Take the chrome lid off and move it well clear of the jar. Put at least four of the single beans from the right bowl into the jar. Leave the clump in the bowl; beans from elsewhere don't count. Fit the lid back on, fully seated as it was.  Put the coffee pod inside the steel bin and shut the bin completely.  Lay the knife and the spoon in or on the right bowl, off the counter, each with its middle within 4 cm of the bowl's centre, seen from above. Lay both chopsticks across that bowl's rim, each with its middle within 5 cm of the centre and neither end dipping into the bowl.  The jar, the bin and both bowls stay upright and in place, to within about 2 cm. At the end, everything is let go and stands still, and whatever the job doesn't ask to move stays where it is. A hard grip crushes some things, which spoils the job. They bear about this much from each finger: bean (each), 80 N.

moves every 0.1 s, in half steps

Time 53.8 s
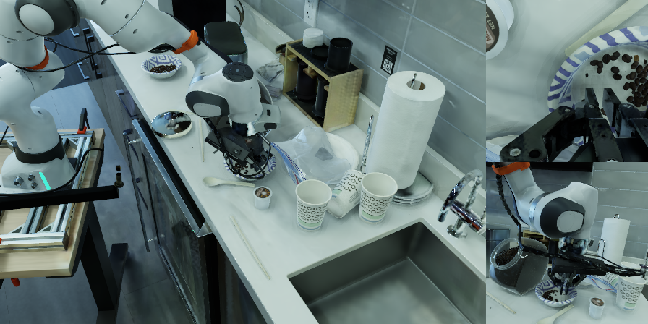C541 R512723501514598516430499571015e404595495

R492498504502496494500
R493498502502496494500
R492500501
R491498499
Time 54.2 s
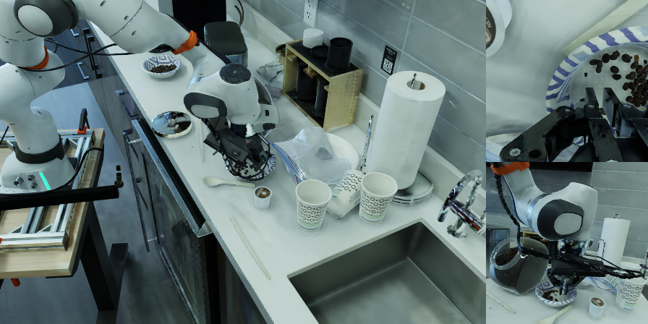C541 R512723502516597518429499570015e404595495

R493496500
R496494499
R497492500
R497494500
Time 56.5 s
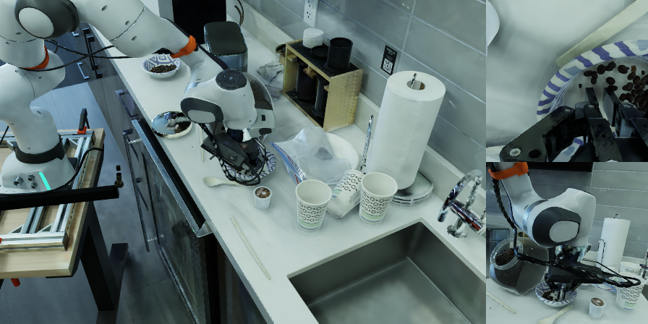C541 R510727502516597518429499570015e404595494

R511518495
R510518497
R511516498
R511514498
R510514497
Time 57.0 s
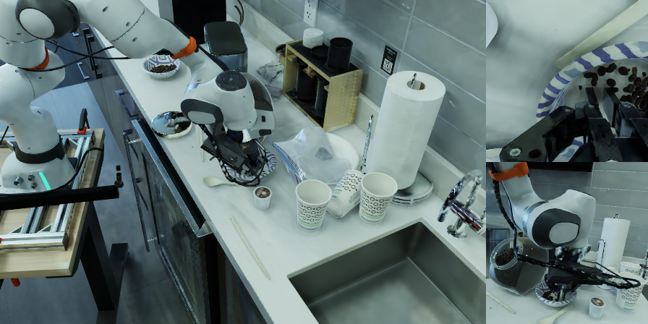C541 R510728502516597518429499570015e405596494

R511514495
R510512497
R510510497
R507508498
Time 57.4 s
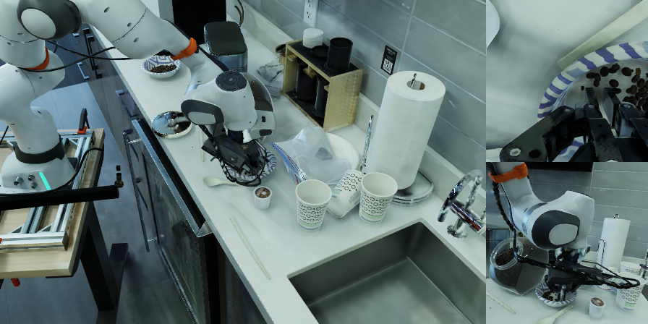C541 R510728502517597517429500570015e405596494

R507508498
R504508498
R504508498
R501508498
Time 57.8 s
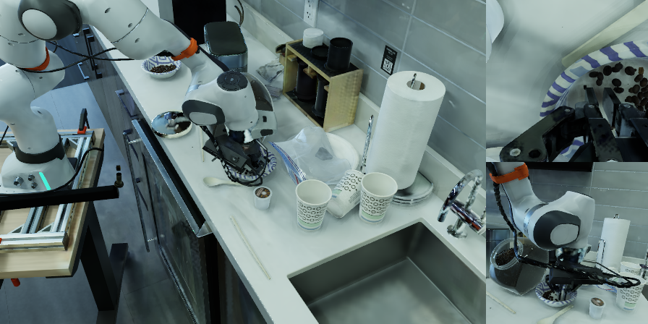C541 R511728501517597517428501570015e406596494

R500508500
R500508500
R500508500
R500502500
R500496500
hold
R498498499
R494498495
R490498490
R488498489
R485498487
R480498483
R479498482
R479498482
R478498486
R478498489
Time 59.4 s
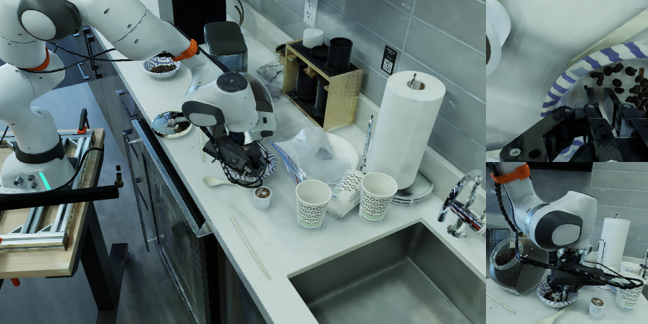C541 R511728500518597517429501570015e406596493

R479498492
R479500492
R479504495
R480504498
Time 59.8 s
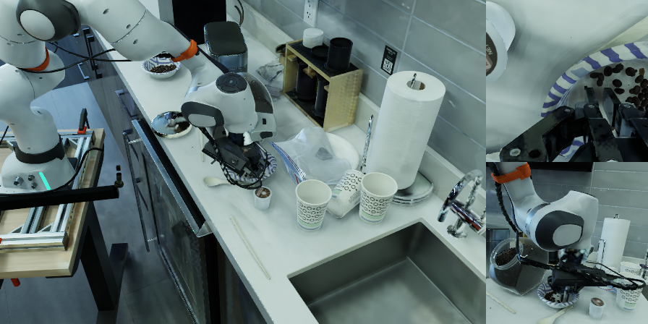C541 R511728499518597517428501570015e405596493

R482504501
R480502503500500503486
R482502504500500503486
R482502504500500503488
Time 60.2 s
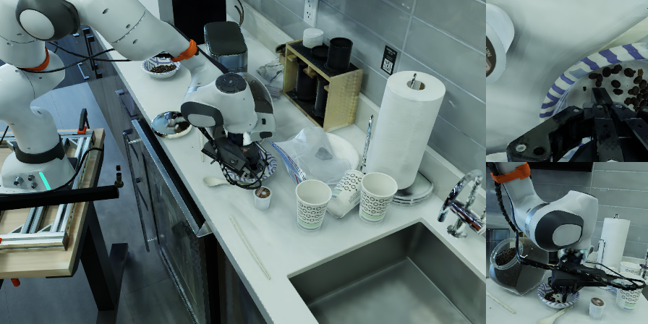C541 R510728499517597517428501570001e405596493

R485502504
R486500502
R486500502
R486500502
R486500502
R486500502
R486500502
R495502504
R502502507
R506502509
R508502513
R508502516
R511502518
R511502518
R511502518
R510502517
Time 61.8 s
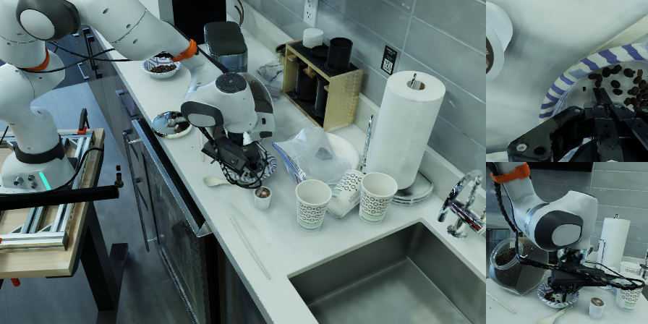C541 R511728499517597517428501570001e405596493

R511502515
R511494513
R509484509
R502480501
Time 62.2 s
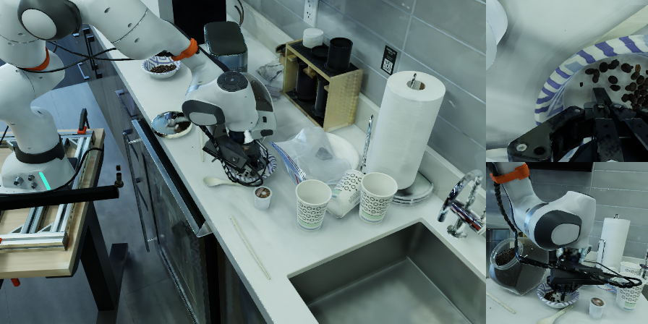C541 R511728501517597517428501569001e406596494

R495474494
R496476492502504501514
R496476492502504501512
R496478492502504501509
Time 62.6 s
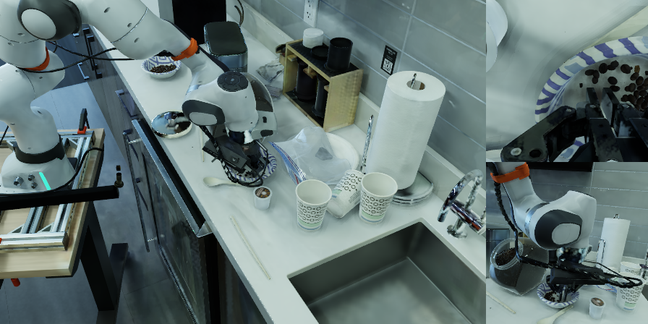C541 R511728500516597517428500569013e406596494

R496478495
R498478496
R498478496
R498478496
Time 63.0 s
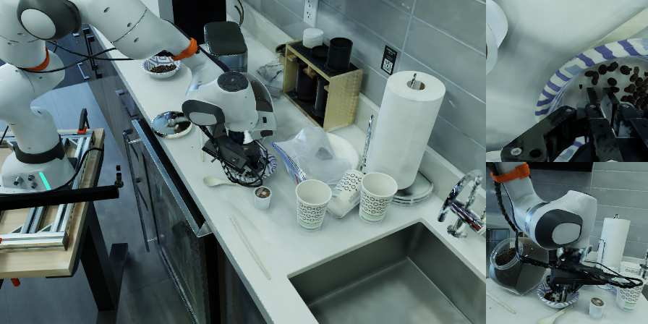C541 R510728500516597517428500569012e405596494

R500478497
R500480500
R500486503
R499494504
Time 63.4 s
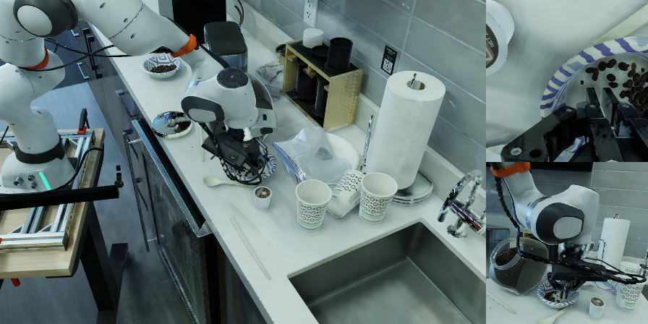C541 R510725499516597517429500570012e404595494

R499502504
R499506502
R499506502
R499506502
R499506502
R499506502
R500506500
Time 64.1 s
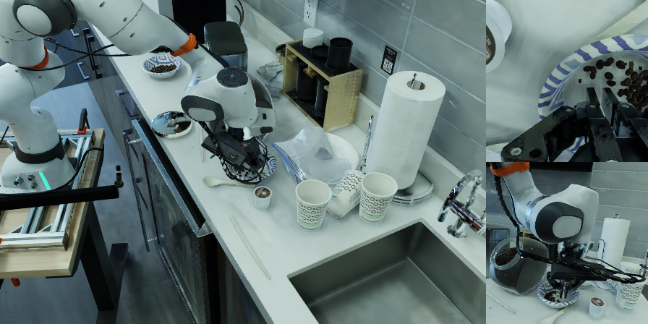C541 R510725500516597517429499570012e404595494

R500504500
hold
hold
hold
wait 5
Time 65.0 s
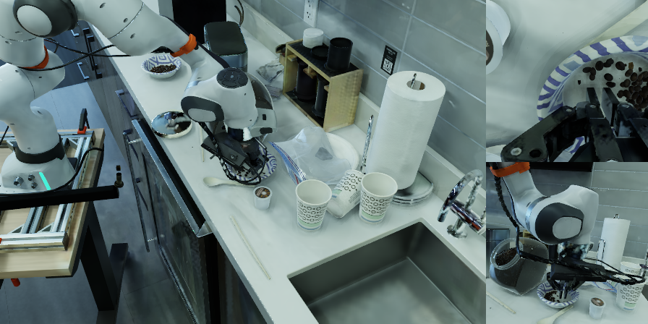C541 R510725500516597517429499570012e404595494

hold
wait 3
R500500493
R501500486
R502502487
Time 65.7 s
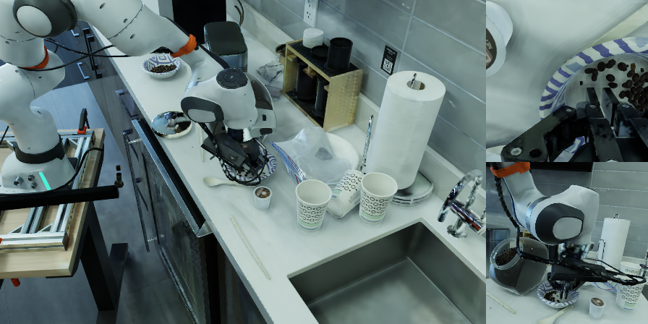C541 R510725499516597517429499571012e404595494

R503504490
R502508494
R504510498
R504512498
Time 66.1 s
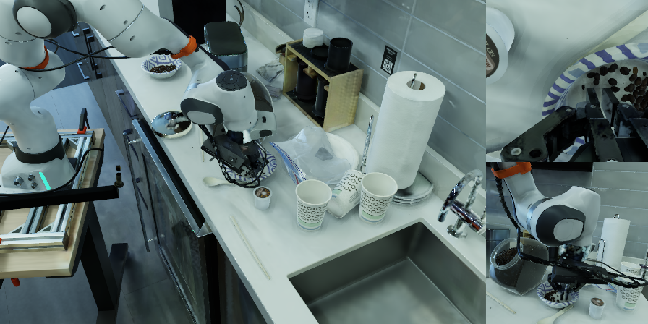C541 R510726499516597517430499571012e404595494

R504512498
R502508497
R504506495
R499502492
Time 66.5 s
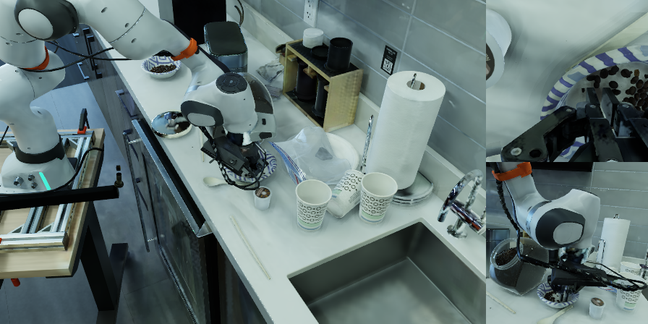C541 R510728499516597518430499571012e405596493

R495500486
R493500485
R494500488
R494500491
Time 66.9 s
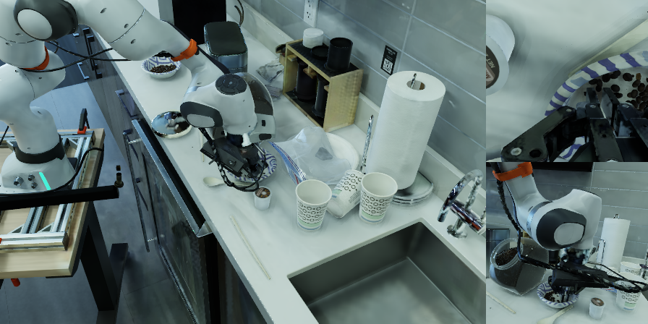C541 R510728498516597518430499572012e405596493

R496500495498494499500
R498498496498494499500
R498498496
R498498496
